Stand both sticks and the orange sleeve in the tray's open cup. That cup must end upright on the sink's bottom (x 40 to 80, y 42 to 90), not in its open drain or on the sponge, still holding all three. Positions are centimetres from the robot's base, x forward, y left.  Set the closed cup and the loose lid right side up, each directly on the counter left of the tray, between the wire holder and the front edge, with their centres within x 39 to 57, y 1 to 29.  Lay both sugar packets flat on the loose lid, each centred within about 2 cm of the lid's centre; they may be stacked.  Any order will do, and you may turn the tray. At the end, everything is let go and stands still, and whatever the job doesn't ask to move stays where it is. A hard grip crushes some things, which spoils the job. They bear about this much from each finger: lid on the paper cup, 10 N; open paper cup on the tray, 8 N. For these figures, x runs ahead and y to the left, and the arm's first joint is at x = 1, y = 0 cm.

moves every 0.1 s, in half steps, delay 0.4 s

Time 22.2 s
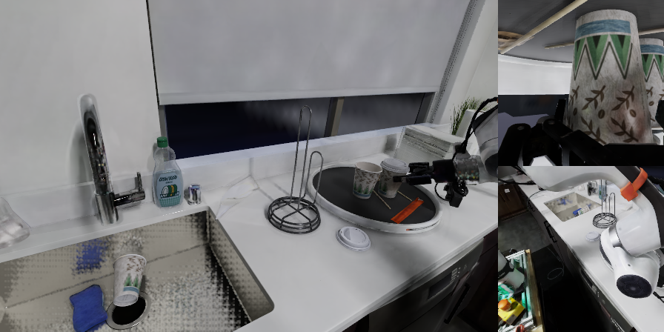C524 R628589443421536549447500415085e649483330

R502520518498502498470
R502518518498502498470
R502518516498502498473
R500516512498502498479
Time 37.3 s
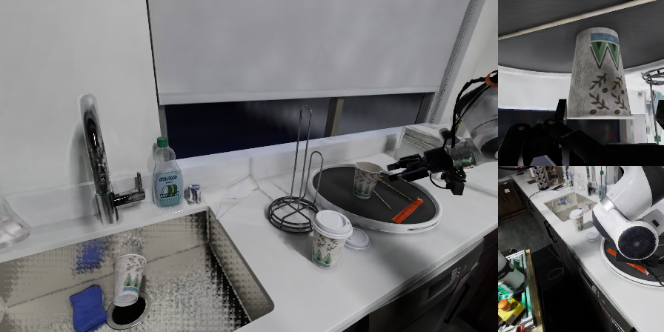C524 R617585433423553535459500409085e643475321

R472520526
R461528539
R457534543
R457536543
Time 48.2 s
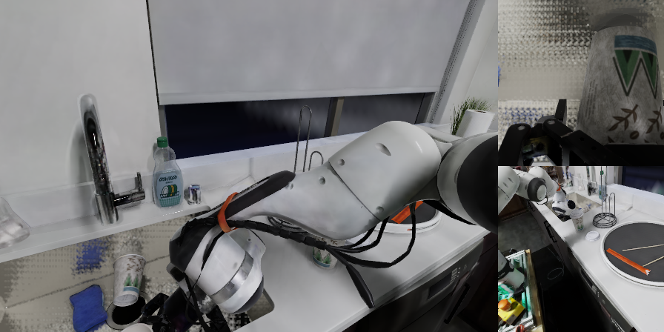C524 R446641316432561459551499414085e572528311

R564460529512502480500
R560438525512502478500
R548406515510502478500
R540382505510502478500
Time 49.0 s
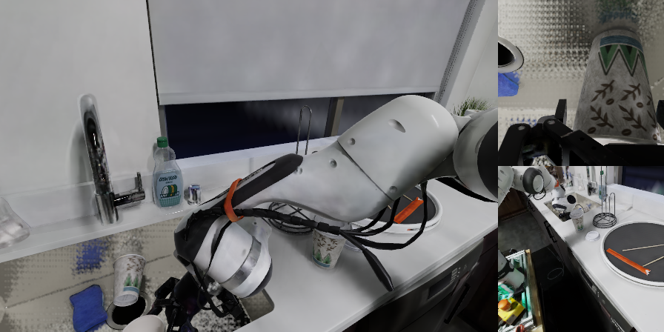C524 R452636323437570465550501413085e574518310

R548382495512510468500
R550384495512512468500
R548402495510512472500
R546418497506510476500
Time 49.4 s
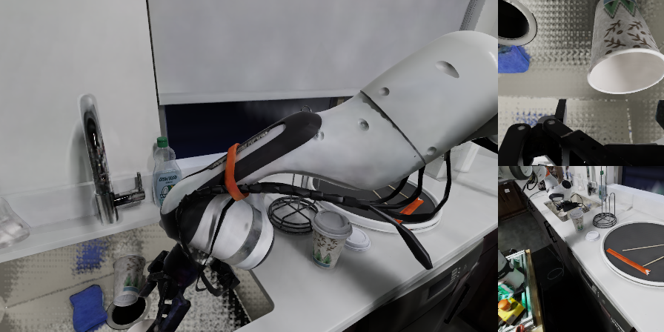C524 R451618324443577470549502413085e575504302

R544452499502508482500
R540478501500506488500
R538494501498504492500
R534500500498504492500
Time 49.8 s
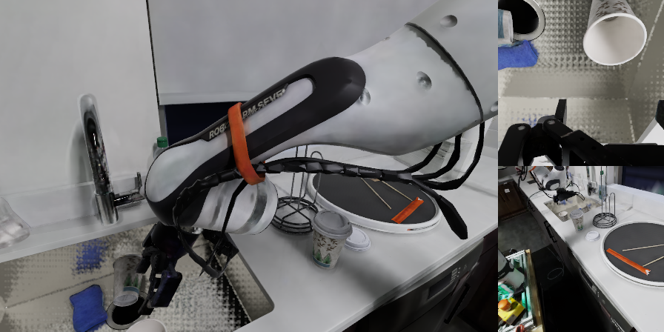C524 R453601324453585478546502411085e578494294

R530498496498504494500
R528496496498502494500
R524492494
R518492496
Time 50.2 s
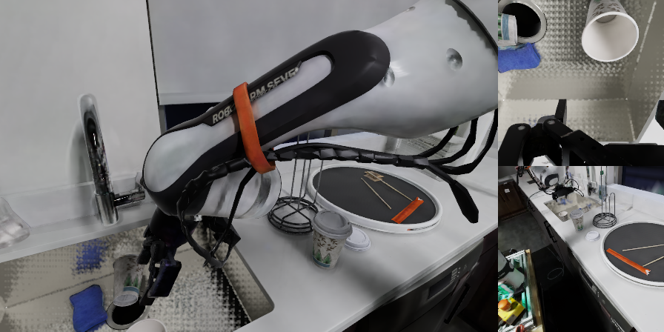C524 R454597325456587480544502410085e579491292

R510492498
R504496498
hold
R498504500
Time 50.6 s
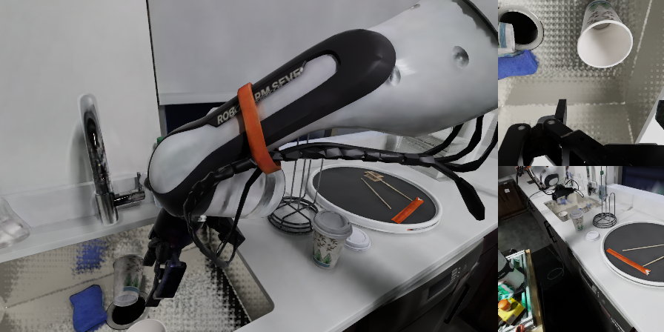C524 R457598324457588480543500410085e580490291

R496504502
R496504502
R494502502
R494502502
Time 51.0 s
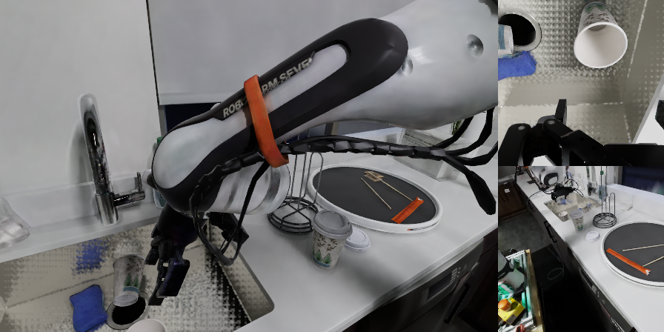C524 R458596324458588479543499410085e581488291

R494502502
R494502502
R494502502
R494502502
R494502502
R494502502
R494502502
R494502502
R494502502
R504496510502506498464
R514490516502512496464
R538474531502526490466
R559456545502536484476
R587436559502550478484
R611420562500558474493
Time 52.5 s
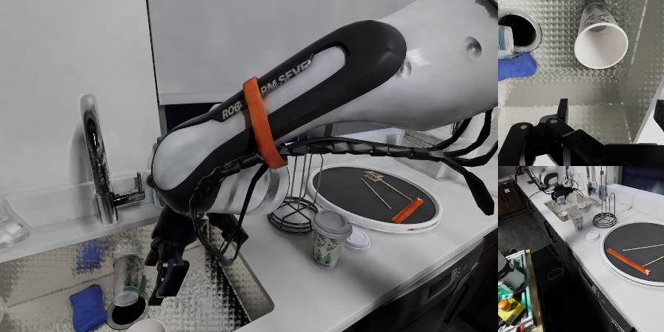C524 R458597324458589480542499409078e581488291

R631414562498564470500
R639412560496566470500
R645418556496568470500
R645424554496568472500
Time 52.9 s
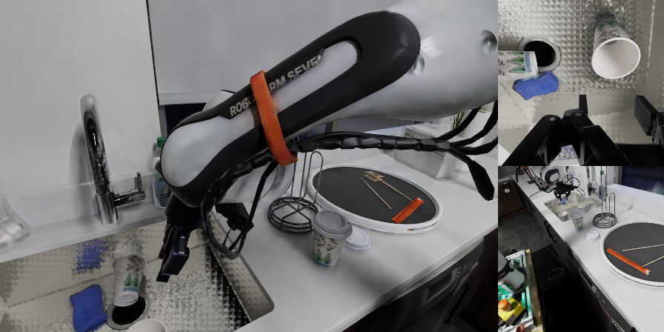C524 R463593334463592490524499403048e583485289

R653438552492568474500
R659448550490568478500
R673464548488568482500
R685476545486568486500
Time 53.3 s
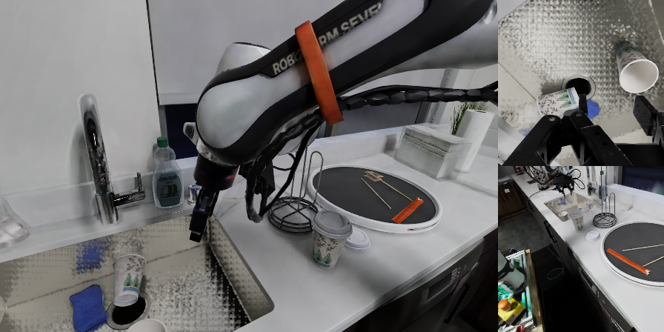C524 R479580347476597502491500400049e590477286

R693484539484568488500
R696488533484568490500
R696488531484568492500
R694488529482568494500
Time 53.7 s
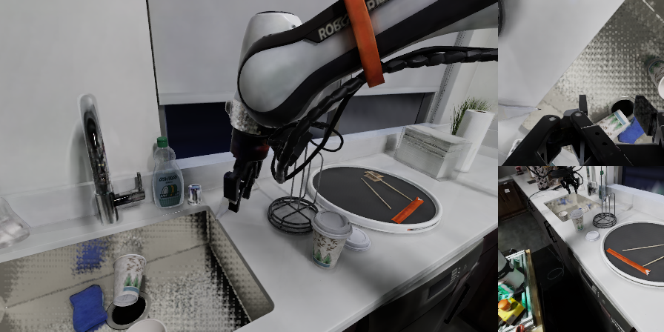C524 R500572360489599507456502410049e598471285

R688490529482568496500
R682494529482568496500
R668502534482568498500
R655510538480570498500
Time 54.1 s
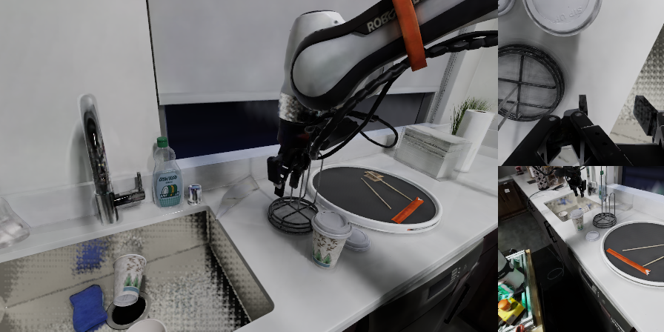C524 R527570372498600505427502431049e608466287

R637522544480570500500
R619532548478570502500
R609540554478570504500
R603546565478570502500
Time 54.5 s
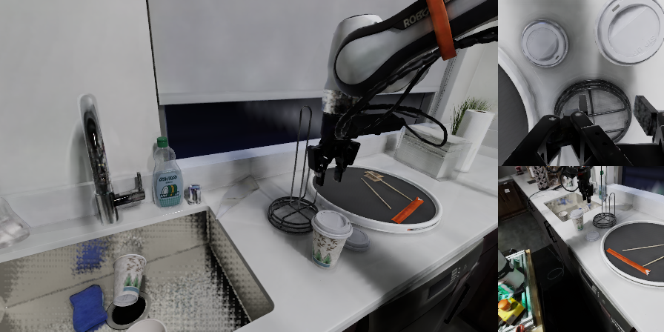C524 R555569383502600499408502462049e617463290

R601546565486570498500
R599546561494568496500
R601544543506564492500
R602542529518562490500
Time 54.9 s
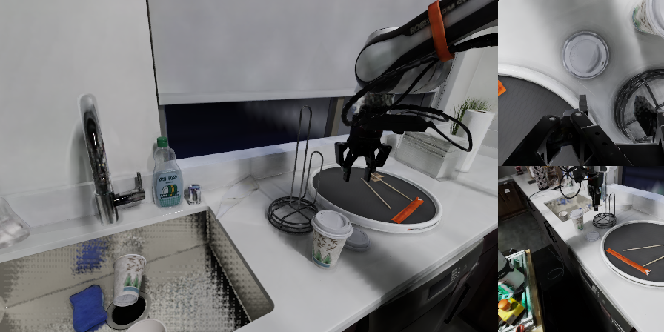C524 R576572392500600490400499497049e619464295

R606540517528560486500
R612542498534558484500
R608542484536556483500
R602542475536554487500
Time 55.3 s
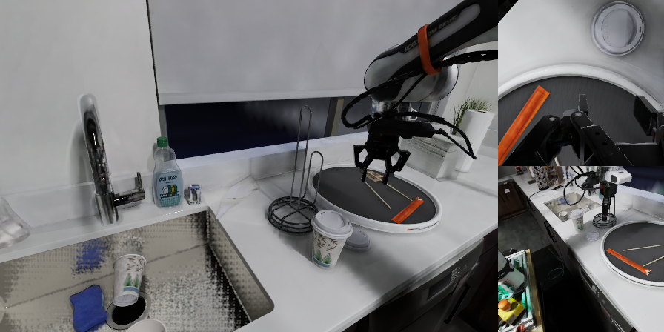C524 R593578403500599490405504531049e616467300

R584550471532546492500
R570558471530540494500
R544570475524526496500
R526580480520518494500
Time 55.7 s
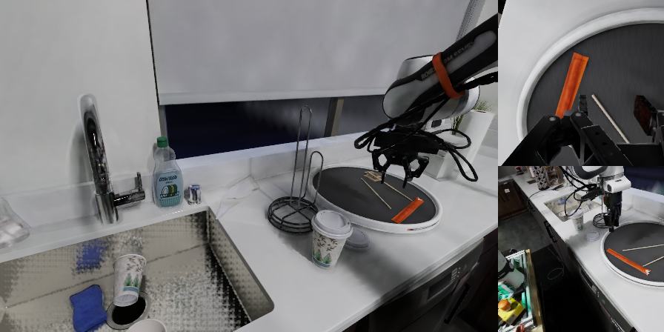C524 R613583409515599507420508560049e617466299

R512584486514510494500
R506584490512504490500
R500572492508502492500
R500560492504502496500
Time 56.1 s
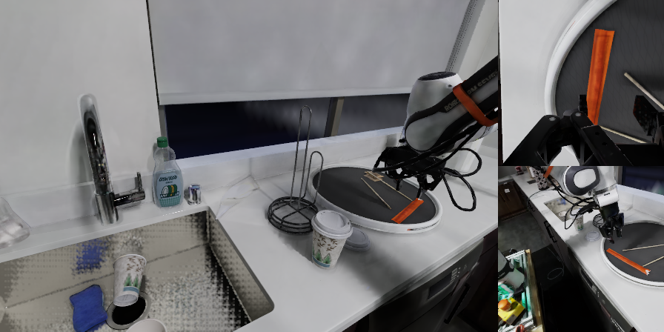C524 R624589408523595518434502575049e618465297

R504542492
R504528492
R502518492
R500514490500502506500
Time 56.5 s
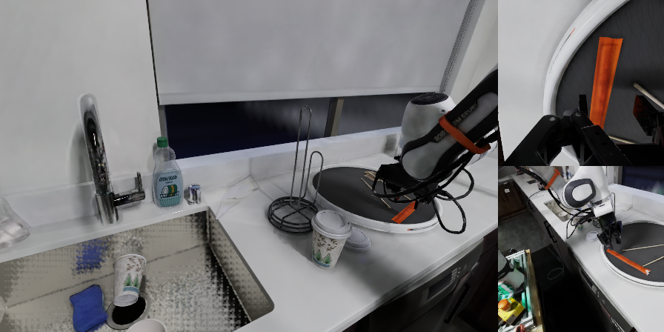C524 R625598408529593524435501576049e610469299

R498514490500502506500
R498514488500500506500
R498512488
R500508490
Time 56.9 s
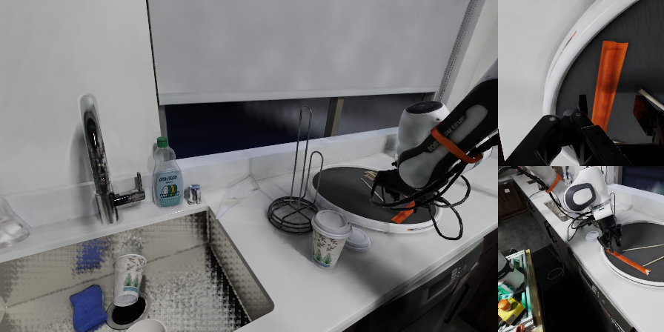C524 R626601408531592524435502576049e607471301

R498502492
R498498496
R498496498
R498496498
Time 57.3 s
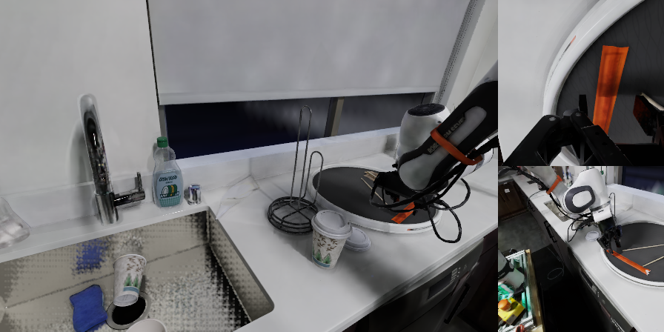C524 R626603407530592525436500577049e607471301

R498496498
R498496498
hold
hold
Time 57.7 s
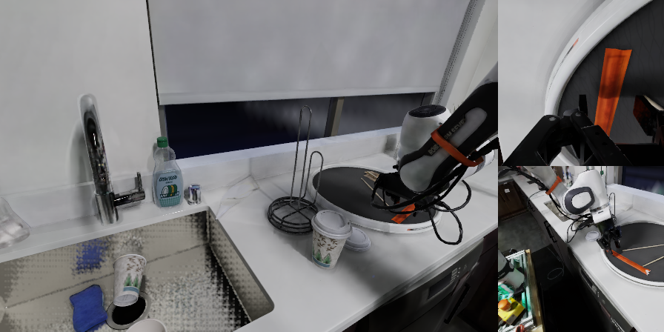C524 R626603407530592525436500577049e607471301

hold
hold
hold
hold
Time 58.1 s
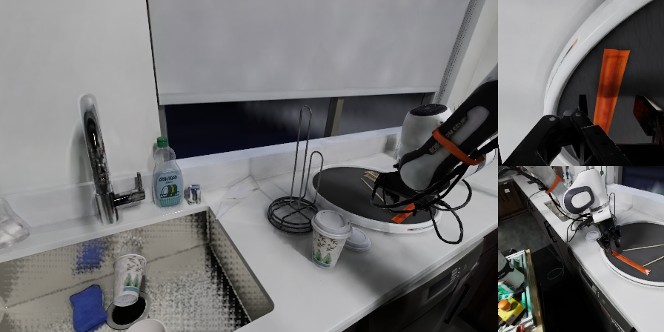C524 R625603407529593525435500576049e608471301

R502508502500502500500
R500514502500504500500
R498524504
R498534506500506498500
R498538510
R502538512
R502534516502500494500
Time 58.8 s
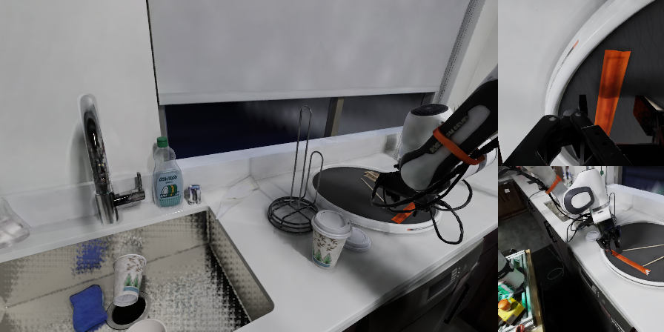C524 R625603406528593524436499577049e608471301

R504528518502500494500
R502522518502500494500
R502516520502500494500
R502510520502500494462
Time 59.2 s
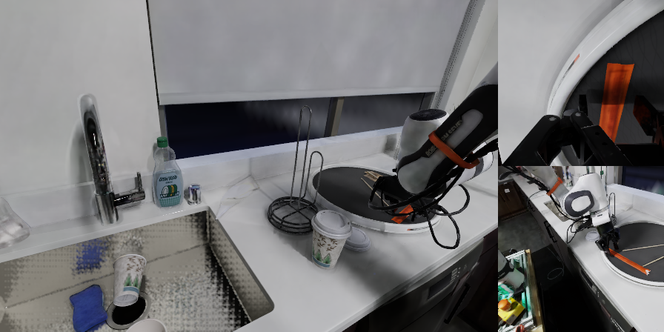C524 R625607405527594522438499578049e607472303

R502506520502500494462
R502506518502500496465
R502506516502500494474
R502508514502500494483
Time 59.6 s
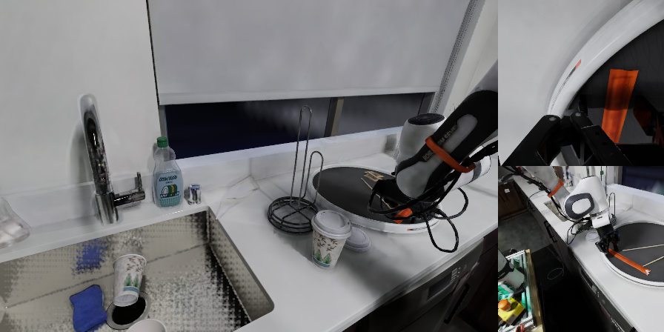C524 R625609405527594522438500578047e607473304

R502510512502500494491
R502500512502500494491
R502492512502500494491
R502458512
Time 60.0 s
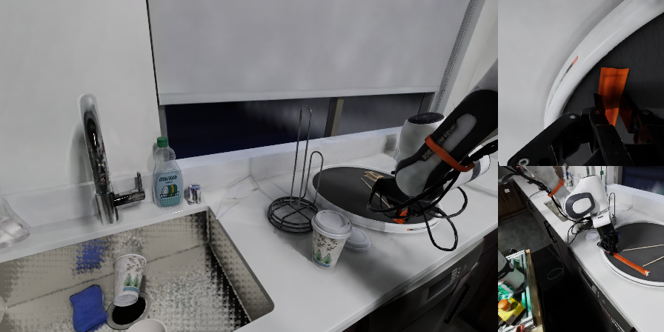C524 R625608406527593523438499578020e607473304

R502428510
R502414506
R496414498
R496438492
R496464490
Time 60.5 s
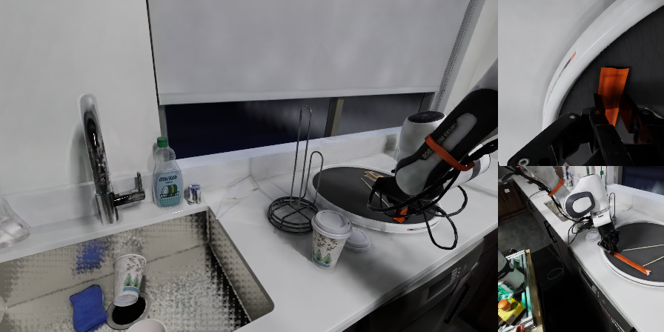C524 R625606407528593524437499578020e607472303

R498482490
R500490492
R500492492
R500492492
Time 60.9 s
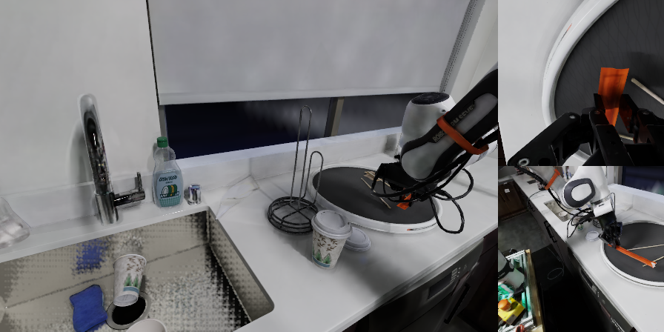C524 R625596408529592525436499577020e609469298

R498492496
R498494498
R500494500
R500496502
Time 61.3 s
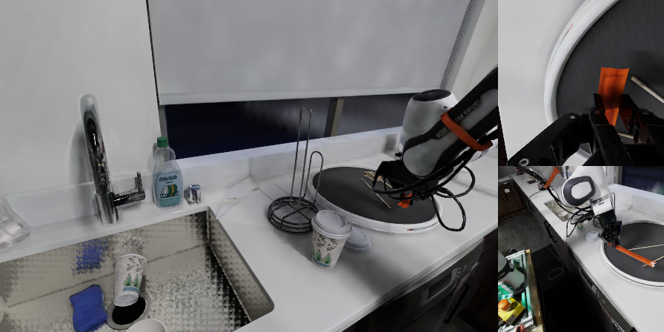C524 R625595408529593524437499577020e611468297

R500496504
hold
hold
hold
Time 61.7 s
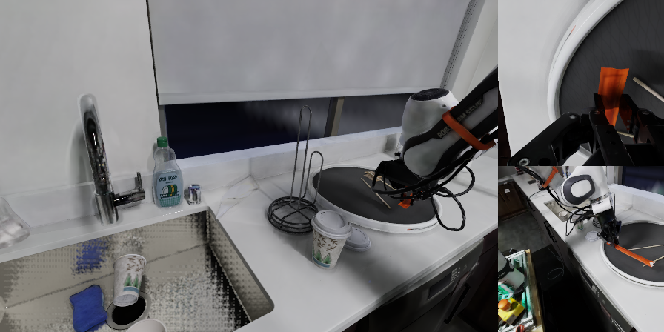C524 R625595407530593523438500578020e611468297

hold
hold
R492496500496500504490
R482490498492498508490
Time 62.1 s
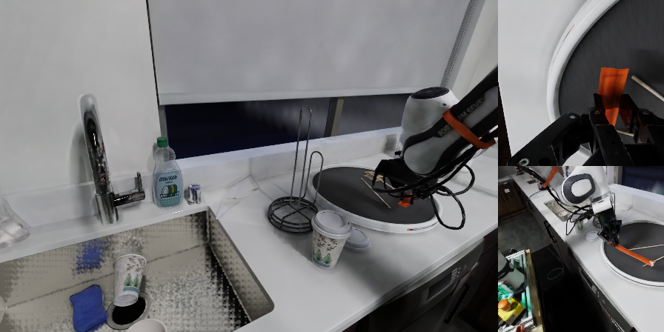C524 R625594407530593524438500578020e611467297

R458474497480496520490
R436460495472494530490
R410440497463490545490
R396424497457488553490
R386416492455488555490
R384414488455488555490
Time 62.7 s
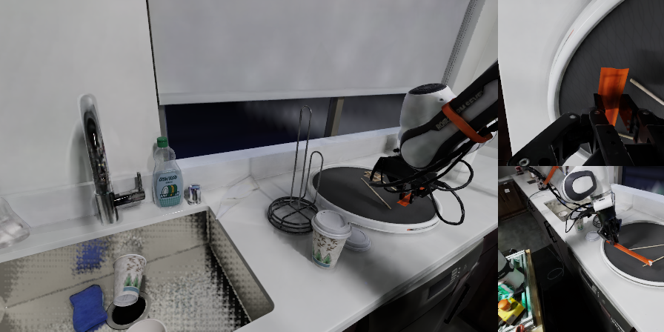C524 R623593406527594518438503578020e613467297

R382414472457488551490
R379414458459488547490
R379412440461488543490
R379410426463490543490
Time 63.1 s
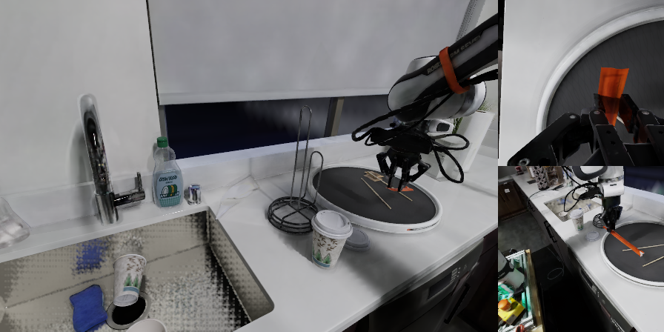C524 R608581404503600497435504576020e620465299

R381406416463490541490
R383402410465492540490
R383398410465492540490
R383398408465494540490
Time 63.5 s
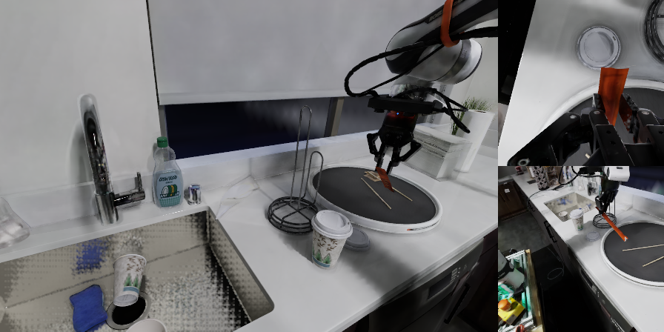C524 R591565396480595474430505571020e622465301

R379406410465498538490
R375416412466500534490
R363440416472500526490
R353458418476502520490
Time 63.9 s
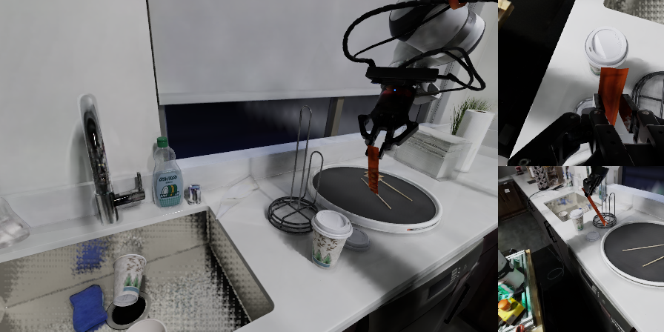C524 R574548381464582455425503566020e625464299

R339482420484504512490
R329500420488504506490
R321516426492506504490
R317522431494508502490
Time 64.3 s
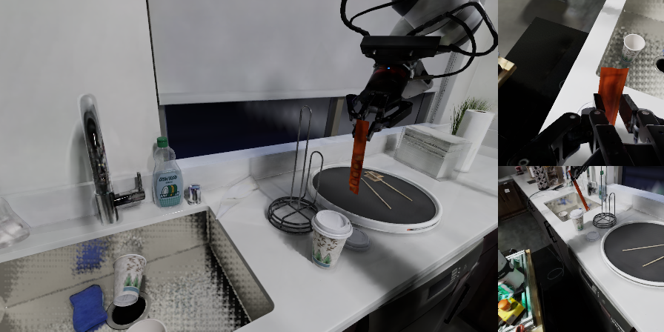C524 R556533367453567442422500563020e626463297

R317528435496510502490
R317534439496512500490
R315538445494512500490
R313540447494510500490
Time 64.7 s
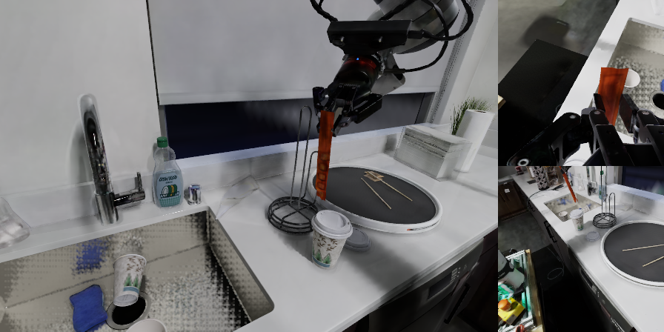C524 R533528353452561437420499560020e622463295

R309544449492510500490
R307550451492510500490
R305552453490510500490
R303556453490510500490
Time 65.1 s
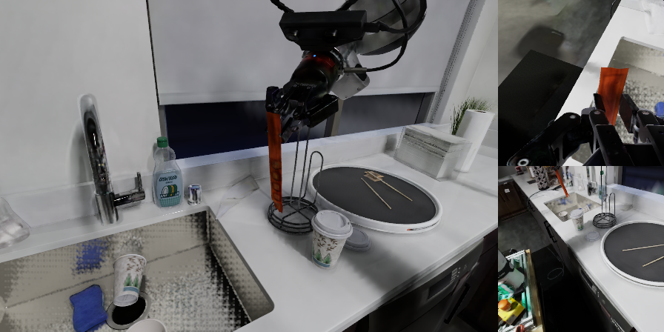C524 R508528339450559436420499560020e616464293

R311566457490510498490
R319578461492510498490
R340600470492510498490
R358618478492510500490
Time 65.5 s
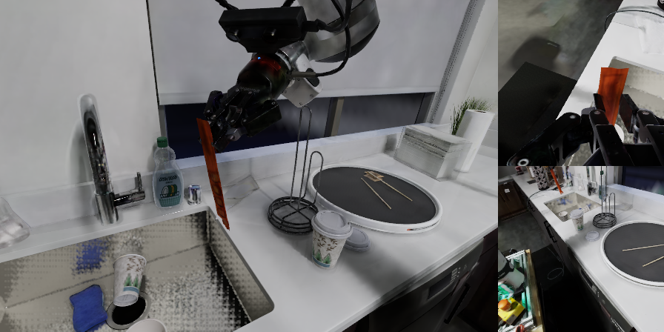C524 R483529327449555434420499560020e605469293

R384634490492512500490
R404644497492512500490
R428646505494510500490
R446646511496510500490
